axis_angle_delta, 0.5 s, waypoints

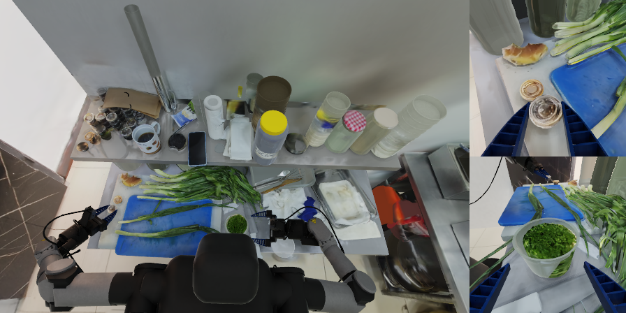R 244 -138 80, 8 95 -31, 100 -9 -1, 101. L 312 557 74, 75 -43 -50, -50 -87 1, 42. Camera 43 -39 1222, 45 0 -89, 2 -100 1

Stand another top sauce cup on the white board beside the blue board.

right position: 0.0 0.0 0.0; gripper: 10.2
left position: 0.1 0.0 -1.7; rotation: 0.64 -0.76 -0.06 0.2; gripper: 3.6
